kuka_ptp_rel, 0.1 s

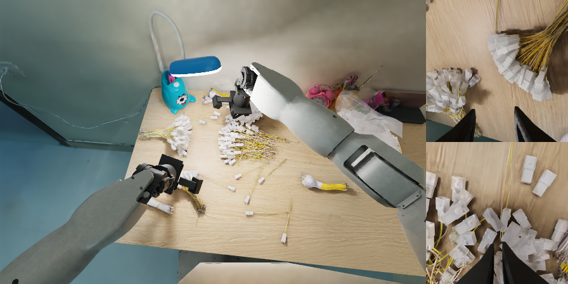R joints -44 -20 58 68 29 -29 77, 638 -25 58, -2 18 -98, 99 13 0, 8. L joints -7 48 -30 -127 -60 26 68, 390 186 105, 42 -9 -90, -84 34 -42, 38. Torso joints -228. Base. Head 0 63. Camera 161 58 762, 45 0 -89, 0 -100 0

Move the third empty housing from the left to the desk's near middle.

R: PTP_REL {A1 -0.39, A2 0.22, A3 0.65, A4 -0.52, A5 0.00, A6 2.50, A7 0.48}
R: GRIP(7.8)
L: GRIP(38.4)
